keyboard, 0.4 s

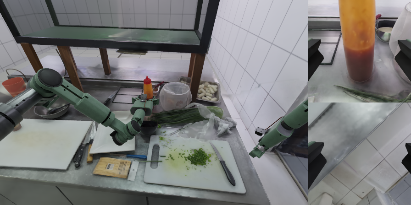R 444 551 391, -1 97 23, 76 -14 64, 75. L -46 493 705, 10 26 96, 100 0 -10, 74. Base. Head 0 37. Camera 631, 0 60 80, 100 1 0

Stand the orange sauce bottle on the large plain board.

L> d4 f14 w56 z2
